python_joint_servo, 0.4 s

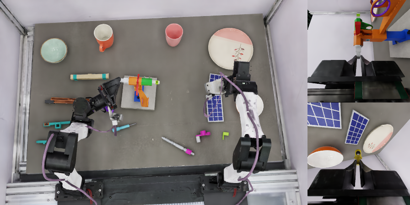R joints -6 98 77 -45 -1 -108, 416 -380 128, 40 -1 -92, 90 21 39, 9. L joints -11 105 38 70 52 89, 419 112 176, 46 -89 1, 1 -1 -100, 12. Camera -14 -11 1441, 26 -1 -97, -5 -100 0
right.servo_j([-0.107, 1.714, 1.351, -0.777, -0.018, -1.888])
right.gripper.move(0.009)
left.servo_j([-0.188, 1.832, 0.658, 1.216, 0.907, 1.546])
left.gripper.move(0.012)

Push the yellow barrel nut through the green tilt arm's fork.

right.servo_j([-0.057, 1.723, 1.239, -0.433, -0.198, -1.817])
right.gripper.move(0.000)
left.gripper.move(0.000)
